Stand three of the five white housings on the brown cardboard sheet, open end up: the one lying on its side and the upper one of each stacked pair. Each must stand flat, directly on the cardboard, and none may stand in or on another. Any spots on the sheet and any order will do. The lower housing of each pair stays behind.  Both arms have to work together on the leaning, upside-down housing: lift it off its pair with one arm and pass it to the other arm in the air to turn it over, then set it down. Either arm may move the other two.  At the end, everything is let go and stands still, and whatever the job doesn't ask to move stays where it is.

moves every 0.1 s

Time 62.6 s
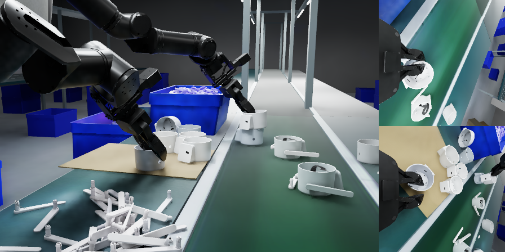C510 R483573508544579542564505423029e427500405 L567561612564576509525491404007e461480563

R499497501 L500498501
R499495500 L500495501
R500485500 L498485499
R502478499 L498477498501500498494
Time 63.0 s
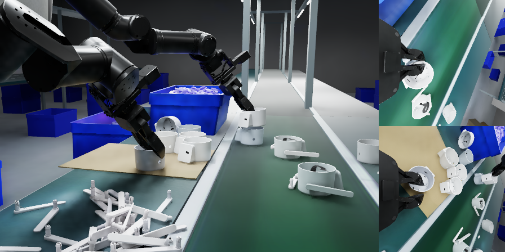C510 R482570508544580542564505423029e428500404 L566558612564576509525491404007e458483562

R502469489501500499540 L489469492502500493494
R499465476500500500540 L477466486502500491494
R499465465500500499540 L466466480502500488494
R500463462501500499535 L463465478502500486494
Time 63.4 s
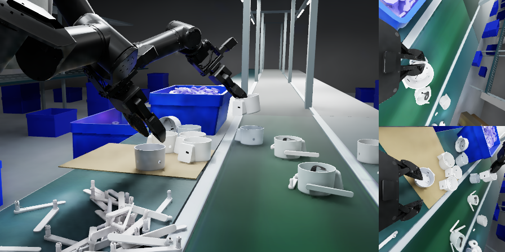C510 R481557498543580542564506424073e428496394 L557544605574567511523490403007e444500554

R498465458500501499524 L460466477502500486494
R499464459500501499514 L459466477503500487494
R497466461500500499505 L460467477503500487494
R500466461 L462468477502500487494
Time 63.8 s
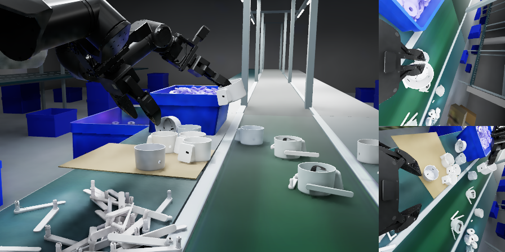C510 R478544481543580542564506423092e425491380 L541531595585552512521489403007e425512543

R500475472 L471476484501500491494e461511485
R501482481 L480484490501500494494e470506495
R500491491 L489492498501499497494
R502496497 L495497499
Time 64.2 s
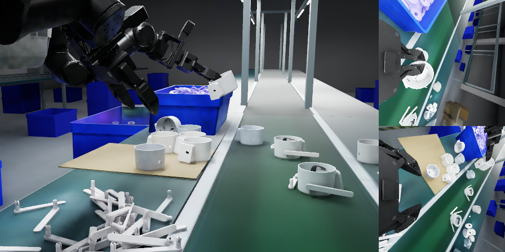C510 R478539475544580542564505423092e423487373 L535526592588545513521488403007e415515539

L499498499
L499498500
L499498500
L499498500
hold
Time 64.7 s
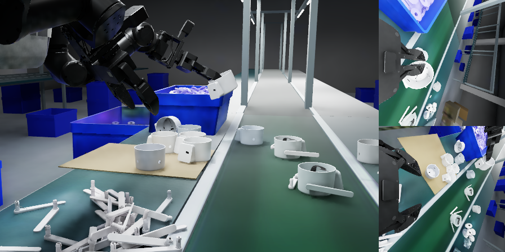C510 R478539475544579542564505423092e423487373 L535525592589545513521488403007e415515539

hold
hold
L499500499501502500494e497500503
L496501495505506500494e488500507
L492503489509512500494e476500513
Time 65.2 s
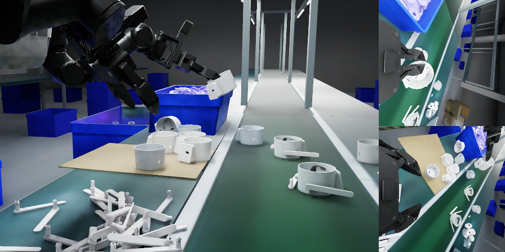C510 R478538475544579542564505423092e423487373 L534525590590543509515491401007e410515541

L485508479512519502494e464498518
L476516469515525504494e455495523
L466524456516530506494e447490525
L452534445515535510494e443484527
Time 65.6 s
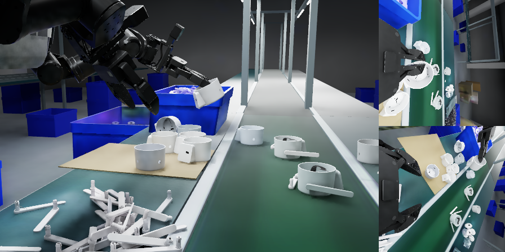C510 R479538475544579542564505423092e423487373 L526530578588546489483509402007e396513548

L437542438514539513494e443477529
L422547436512541515494e445471528
L408550438509541518494e450467526
L399546446507539520494e456465524
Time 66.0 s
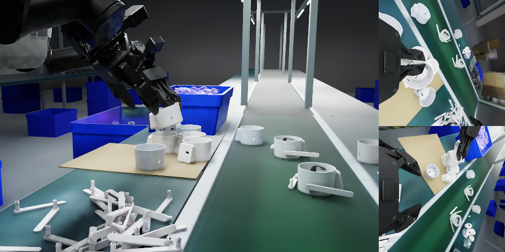C510 R479538475544579542564505423092e423487373 L490549549554568451425513435007e373501560

L398537457505536519494e463466521
L408527468503530517494e471469517
L426519479502522514494e479475513
L454510489501513508494e488484508
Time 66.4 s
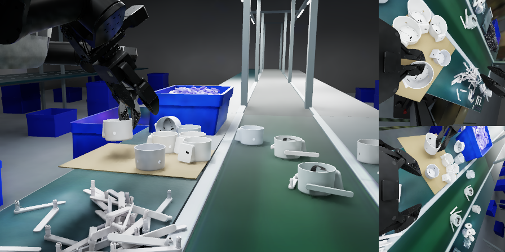C510 R479538475544579542564505423092e423487373 L458558538518578440405497468007e362491566

L480504496501506503494e495493503
L494501499
L498500499
L498501499
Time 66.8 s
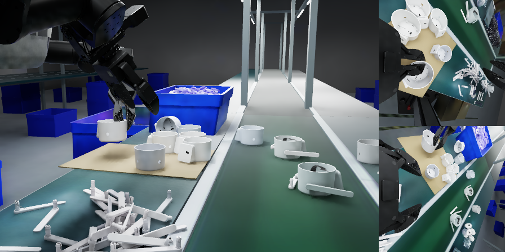C510 R479538475544579542564505423092e423487373 L455559537515578440404496471007e361489566

L498501499
L498501500
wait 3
L499505500
L499510500
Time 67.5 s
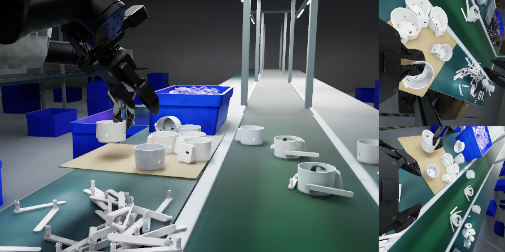C510 R479538475544579542564505423092e423487373 L454560537514579440404496472007e361489567

L500513500
L501514500e504497509
L501515500500499501494e505496511
L498511500
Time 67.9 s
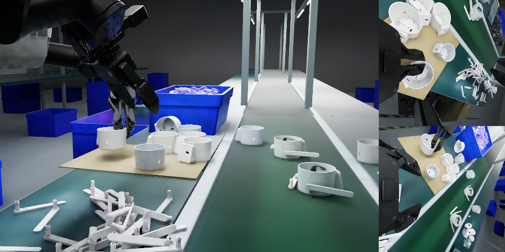C510 R479538475544579542564505423092e423487373 L454565537514579440404496471007e362489569

L499511499
L501512500
L500515500
L501510500501499500494
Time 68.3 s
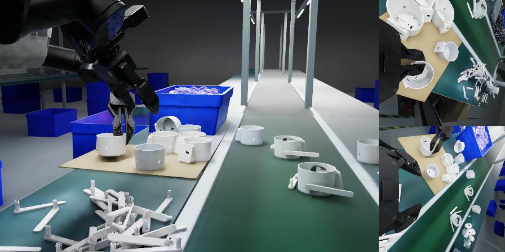C510 R479538475544579542564505423092e423487373 L454570537514579440404495471007e363489569

L501509500e503498505
L502510499e504498506
L499509500
L499505499
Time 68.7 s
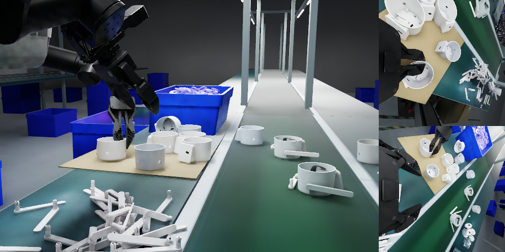C510 R479538475544579542564505423092e423487373 L454573537514579441405495471007e364489571

L500503499500500500524
L500503499500500500524
L500502500500500500520
L501500500500500500508
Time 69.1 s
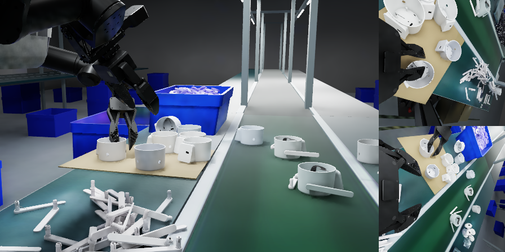C510 R479538475544579542564505423092e423487373 L454574537514579441404495471028e365489571

L502500500
hold
hold
hold
L500494500
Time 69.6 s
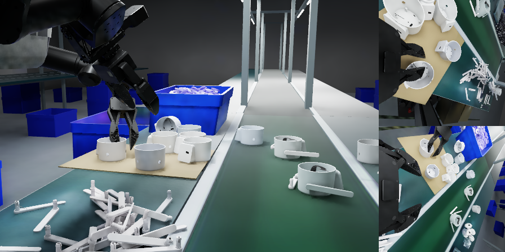C510 R479538475544579542564505423092e423487373 L454574537514579441404495471029e365489571

L500488500
L502477505503499497500
L504472510506498496500
L508473519511497493540
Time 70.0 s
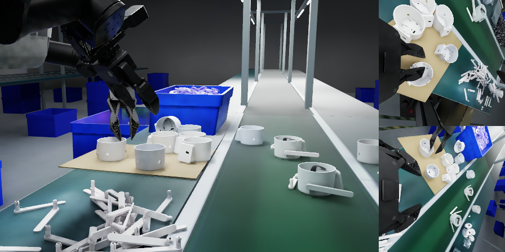C510 R479538475544579542564505423092e423487373 L455566540518582446405500469034e361486571

L510477525514497491540
L510479527515496490540
L511480527516495490535e484480501
L511480527516496490524e486479503
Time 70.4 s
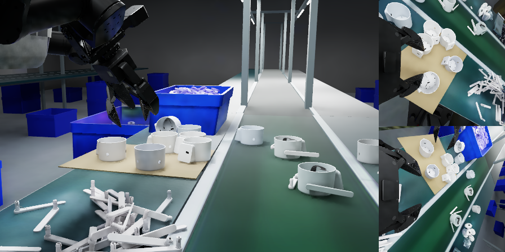C510 R479538475544579542564505423092e423487373 L460559550532588465408519465078e355481570

L509480526516497490514
L510480527516496490505
L509480526516496490500
L510480525515496490500e492484502
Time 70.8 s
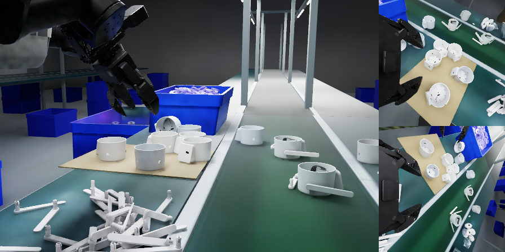C510 R479538475544579542564505423092e423487373 L465550564548587492416543468093e350475568

L509482523514496491500e494485505
L505487516511498494500
L503491508507499496500
L501496503503499498500
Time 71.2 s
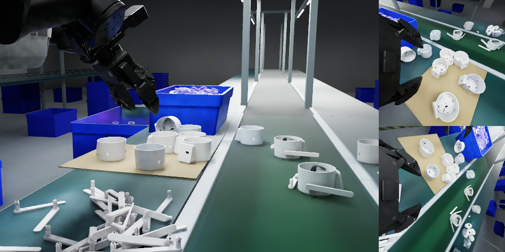C510 R479538475544579542564505423092e423487373 L468545571555583505421554472093e349471569

Le501497504
Le501497504
hold
hold
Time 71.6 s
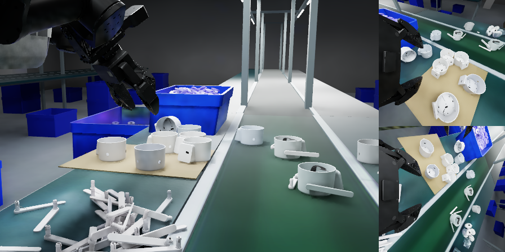C510 R479538475544579542564505423092e423487373 L468545571556583506421555472093e349471570

hold
L503504506501499499500e503503502
L510515524506495497500e509510505
L517528547513492494500e518519509
L521535559518491492500e525524511
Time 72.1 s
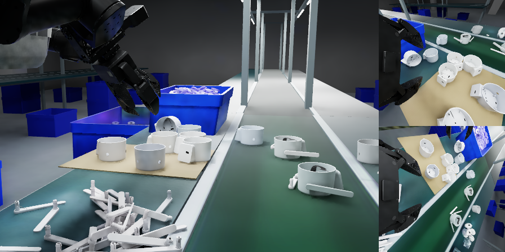C510 R479538475544579542564505423092e423487373 L473551584561576521428564474093e354475572

L521534563523493491500e529526512
L523524558527496491500e532525511
L521513548527499492500e531522510
L520504533522502493500e525516508
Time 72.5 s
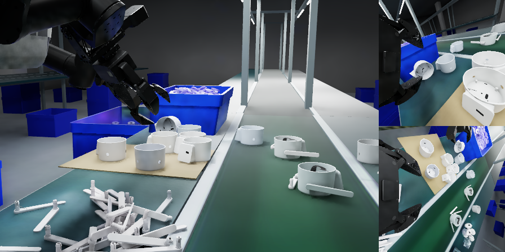C510 R479538475544579542564505423092e423487373 L482557606568556547439579495093e364484576

L512501519514502496500e516509505
L505501507506501499500e507503502
L502500502
hold
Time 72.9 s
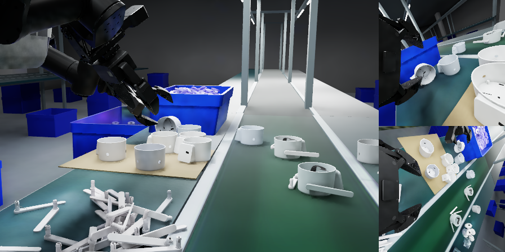C510 R479538475544579542564505423092e423487373 L485558610571548552441581506093e368486577

hold
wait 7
L500502501500500499460
L501503502500501499460
L501506503500501498460
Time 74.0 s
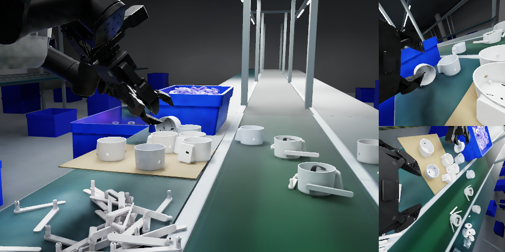C510 R479538475544579542564505423092e423487373 L486558611571547552442581507071e368486577

L502507505501501497460
L501509505501501497472
L501509505500502498482
L502510506500502498493
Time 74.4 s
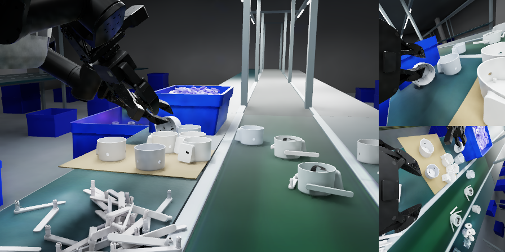C510 R479538475544579542564505423092e423487373 L487561613575543551446584509029e369488576

L504508507
L506507508500500499500
L509506508
L510505508
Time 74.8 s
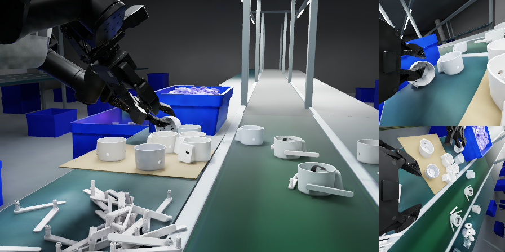C510 R479538475544579542564505423092e423487373 L489564616576542550447584510029e372490576

L509504507
L508503506
L505502504500500499471
L503500501500500499471
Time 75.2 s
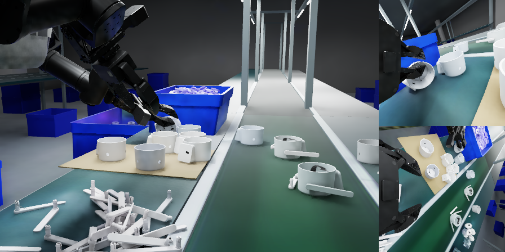C510 R479538475544579542564505423092e423487373 L492565619576541551448585510020e374491577

L500501499500500500481
L499502499500500500493
L499501499500500500493
L499501499500500500493
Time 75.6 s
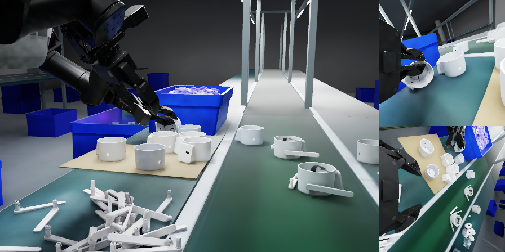C510 R479538475544579542564505423092e423487373 L492565619576541551448585510008e374491577

L499498499
L500496499
L499486498499500500493
L499478497498500500493
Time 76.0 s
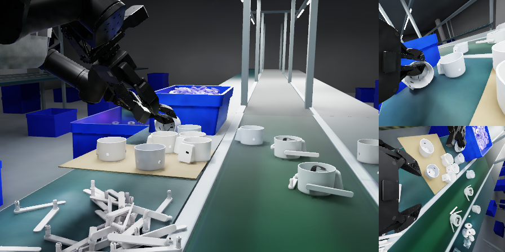C510 R479538475544579542564505423092e423487373 L491562618576542550447584509008e372489577

L495472491493500502493
L490472485489500504493
L488471480486500504493
L487474478484500504493
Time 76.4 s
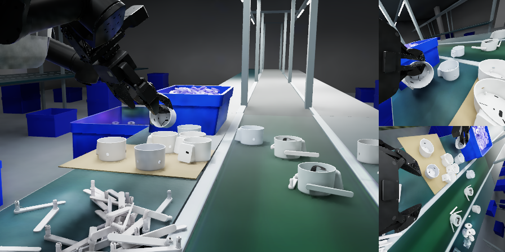C510 R479538475544579542564505423092e423487373 L487553611572555542442581493008e366480580

L490479484488500503493
L493485491493500502493
L496493496497500501493
L499497499
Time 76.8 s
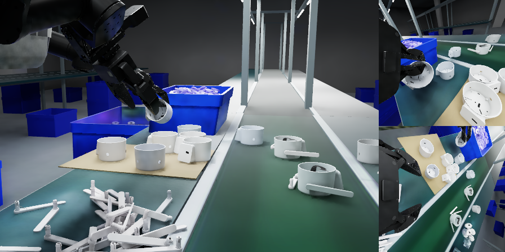C510 R479538475544579542564505423092e423487373 L484548607570561537439578486008e361475580

hold
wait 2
L499500497498500500493
L497502495495500501493
L494504493492499502493
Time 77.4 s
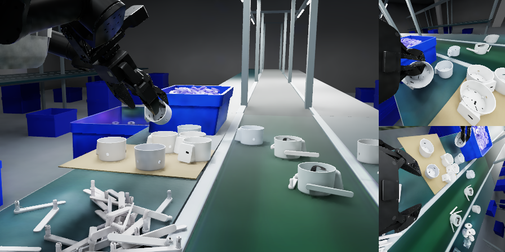C510 R479538475544579542564505423092e423487373 L484549606570563534439577483008e361474580

L493504491491499503493
L494504491492500502493
L494504492491500502493
L492506491490499503493
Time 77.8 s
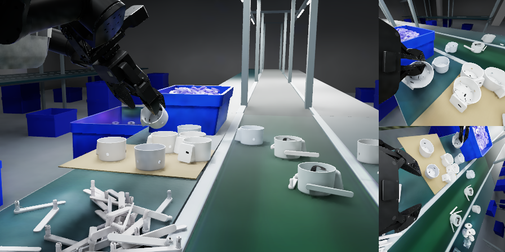C510 R479538475544579542564505423092e423487373 L480552602566571525435571471008e359473579

L493504491490499503493
L495503492492499503493
L494503493493499502493
L493505490491499502493
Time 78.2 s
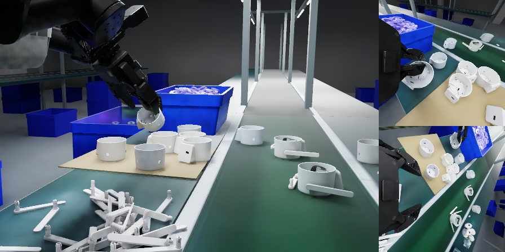C510 R479538475544579542564505423092e423487373 L478554597563576516433563461008e358473579

L492506490489499503493
L494504494492500503493
L494504496493499503493
L492506492491499503493
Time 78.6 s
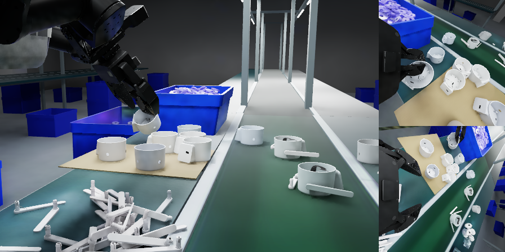C510 R479538475544579542564505423092e423487373 L475556594560580507431556454008e357472578

L492507491490499503493
L494505494492499503493
L495504494492499502493
L494505491490499502493
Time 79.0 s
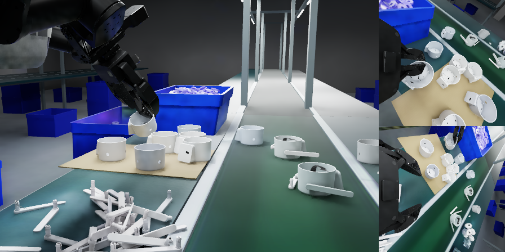C510 R479538475544579542564505423092e423487373 L473558589556583497429546447008e357472578

L492507492490499503493
L494505495492499503493
L494505494492499503493
L494505491491499503493
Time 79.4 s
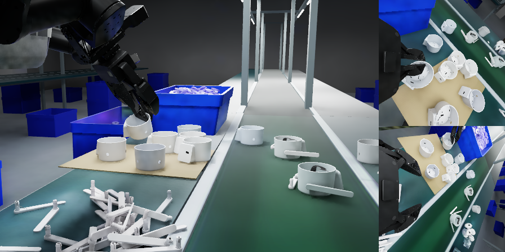C510 R479538475544579542564505423092e423487373 L469560585552584484428533440008e357473577

L493506490490499503493
L495505493492499502493
L494506494492499502493
L494506491490499503493
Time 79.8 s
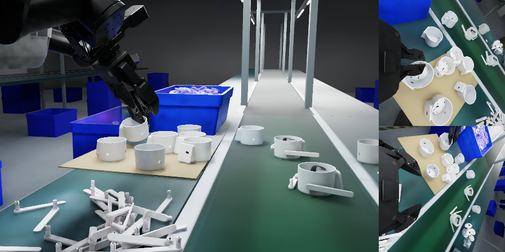C510 R479538475544579542564505423092e423487373 L466563581549583474427522435008e357474577

L493507491490499504493
L495505494492500502493
L495506493492500502493
L494508492491499503493
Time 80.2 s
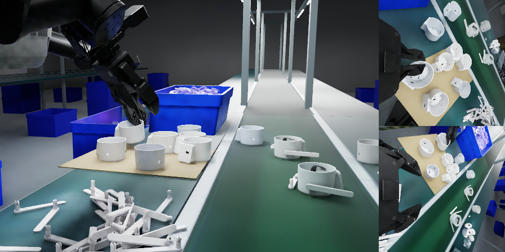C510 R479538475544579542564505423092e423487373 L464565578546582465427512433008e358476577

L494509490491499503493
L495507492493499502493
L495508493493500502493
L495510492492500503493
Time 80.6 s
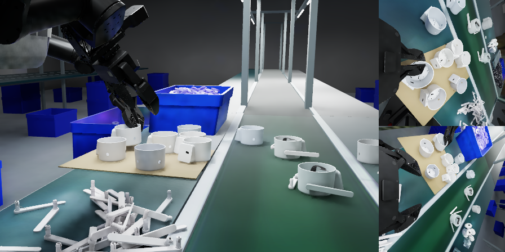C510 R479538475544579542564505423092e423487373 L461568574543578455427500431008e360478577

L496510494494499502493
L499508496496500501493
L498508497497500501493
L499506498
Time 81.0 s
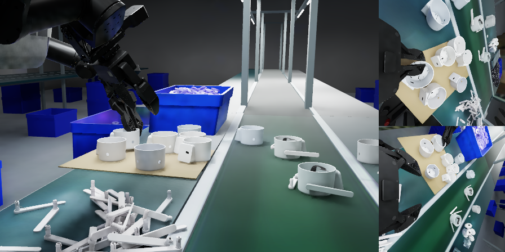C510 R479538475544579542564505423092e423487373 L460571573542577451428495431008e362480577

L500504499
L501502499500500500523
L501501500500500500523
L501500500500500500519
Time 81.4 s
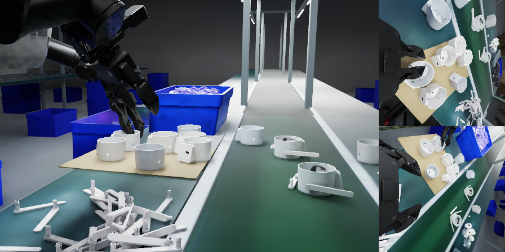C510 R479538475544579542564505423092e423487373 L460572572541576451428495431025e362480577

L501500500500500500508
hold
hold
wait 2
L500496500
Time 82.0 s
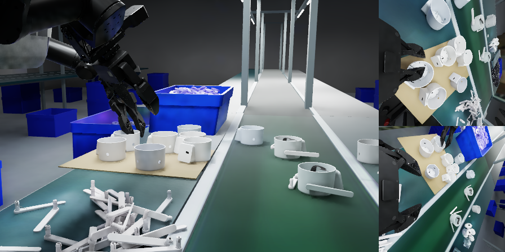C510 R479538475544579542564505423092e423487373 L460572572541577451428495431029e362480577

L500492500
L499480501
L497472503
L493464508500500499540
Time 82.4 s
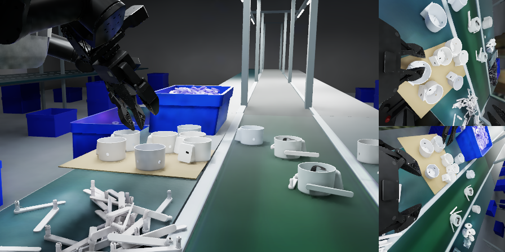C510 R479538475544579542564505423092e423487373 L460565573541576450428494431029e360477578

L489461512500500500540
L487462516501500500540
L488463517501500500535
L490473513501499500524
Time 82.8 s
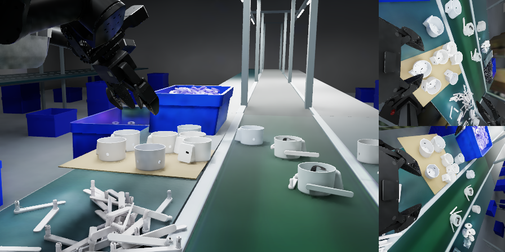C510 R479538475544579542564505423092e423487373 L455549578541576450428494431083e354470577

L494482510501500500514
L496492504500500500505
L499497502
hold
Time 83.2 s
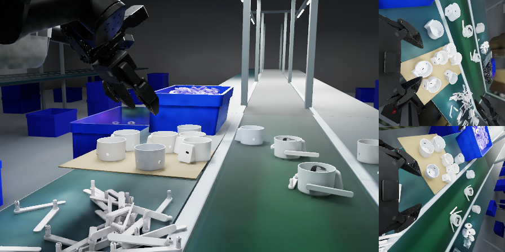C510 R479538475544579542564505423092e423487373 L454546580541576450428494431093e353468577

hold
hold
hold
hold
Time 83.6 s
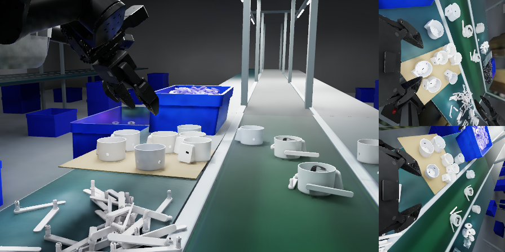C510 R479538475544579542564505423092e423487373 L454546580541576450428494431093e353468577

hold
hold
hold
hold
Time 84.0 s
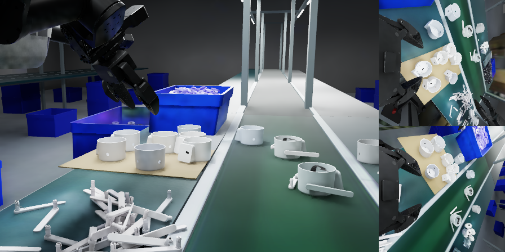C510 R479538475544579542564505423092e423487373 L454546580541576450428494431093e353468577

hold
hold
hold
hold
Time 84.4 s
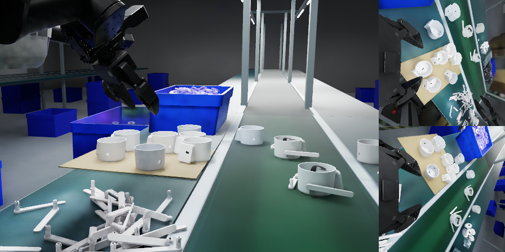C510 R479538475544579542564505423092e423487373 L454546580541576450428494431093e353468577

done
